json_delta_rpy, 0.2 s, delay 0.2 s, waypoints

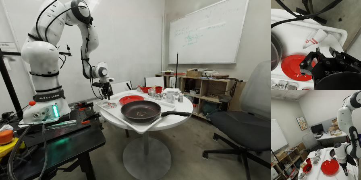R 369 229 73, -1 0 -100, -35 94 0, 48. Camera 110 -711 415, 51 82 -28, 84 -54 -5

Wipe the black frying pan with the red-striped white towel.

{"arm": {"position": {"x": 6.0, "y": 3.3, "z": -23.5}, "rotation": {"roll": 0.2, "pitch": -0.3, "yaw": -0.1}, "grip": 0.56}}
